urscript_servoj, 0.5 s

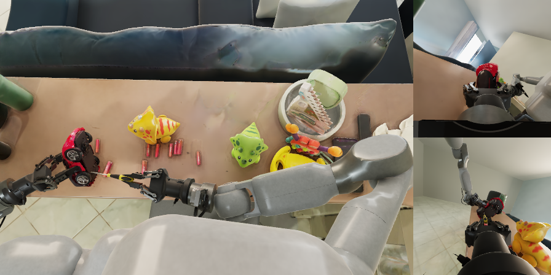R joints 7 57 -94 124 35 8 24, 205 220 78, 9 98 -16, 96 -4 27, 15. L joints 7 13 90 -92 -112 -30 80, 239 370 81, 61 -79 1, -62 -47 62, 88. Camera 115 -18 892, 28 3 -96, 13 -99 0
servoj([0.1198, 0.9894, -1.6423, 2.1663, 0.6087, 0.1419, 0.4263]) # right
rq_move(213) # right
servoj([0.1294, 0.2232, 1.5673, -1.6131, -1.9596, -0.5304, 1.4021]) # left
rq_move(4) # left

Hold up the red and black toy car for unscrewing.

servoj([0.1485, 1.0262, -1.7020, 2.1634, 0.2917, -0.0090, 0.5328]) # right
rq_move(255) # right
servoj([0.1323, 0.2202, 1.5685, -1.6107, -1.9552, -0.5270, 1.3989]) # left
rq_move(120) # left
